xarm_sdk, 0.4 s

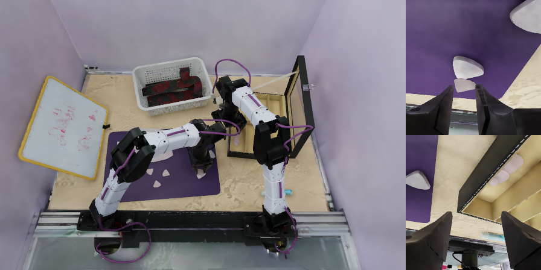R 359 -160 92, -2 -1 -100, 44 -90 0, 62. L 209 -39 44, -1 1 -100, 29 -96 -1, 26. Camera -158 -18 990, 49 -2 -87, 3 -100 4
right.set_servo_cartesian([359.2, -159.7, 91.9, 179.9, 1.3, 26.2])
right.set_gripper_position(587)
left.set_servo_cartesian([209.5, -38.5, 44.0, -179.2, 0.3, 16.7])
left.set_gripper_position(250)

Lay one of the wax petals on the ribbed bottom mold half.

right.set_gripper_position(588)
left.set_servo_cartesian([210.9, -40.0, 27.6, -179.1, 0.4, 16.5])
left.set_gripper_position(185)
